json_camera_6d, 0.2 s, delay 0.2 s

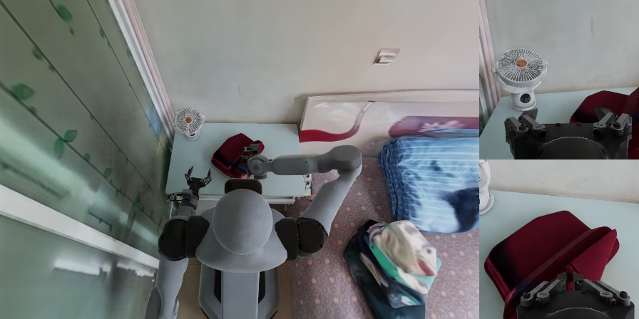R 47 -13 1385, -11 -14 98, 99 -14 9, 10. L -199 43 1315, 15 -72 68, 99 12 -9, 90. Camera 1540, 0 -48 -88
{"right": {"position": [0.047, -0.013, 1.385], "rotation": [-0.127, -0.980, -0.156, 0.985, -0.142, 0.093], "gripper": 0.010}, "left": {"position": [-0.199, 0.043, 1.315], "rotation": [0.022, -0.685, -0.728, 0.988, 0.124, -0.087], "gripper": 0.090}}

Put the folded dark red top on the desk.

{"right": {"position": [0.079, 0.035, 1.415], "rotation": [-0.139, -0.986, -0.096, 0.985, -0.148, 0.091], "gripper": 0.000}, "left": {"position": [-0.199, 0.043, 1.315], "rotation": [0.022, -0.685, -0.728, 0.988, 0.124, -0.087], "gripper": 0.090}}
